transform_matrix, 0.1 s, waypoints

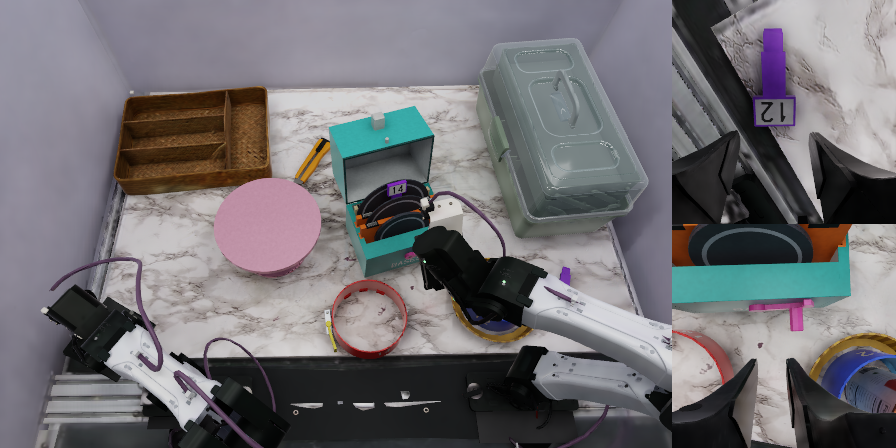R 212 -136 141, 74 15 -66, 25 -97 6, 22. L 83 443 48, 24 46 -86, 89 -45 0, 55. Camera -156 38 956, 48 0 -88, -1 -100 -1
right matrix: 0.625 0.250 0.739 0.212 0.211 -0.966 0.147 -0.136 0.751 0.064 -0.657 0.141; gripper: 0.022
left matrix: 0.385 0.892 0.238 0.083 0.764 -0.452 0.460 0.443 0.518 0.005 -0.855 0.048; gripper: 0.055

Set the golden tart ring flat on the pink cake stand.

right matrix: 0.850 0.051 0.524 0.179 0.184 -0.961 -0.205 -0.191 0.493 0.271 -0.827 0.078; gripper: 0.020
left matrix: 0.385 0.892 0.234 0.083 0.761 -0.451 0.467 0.443 0.522 -0.002 -0.853 0.048; gripper: 0.056
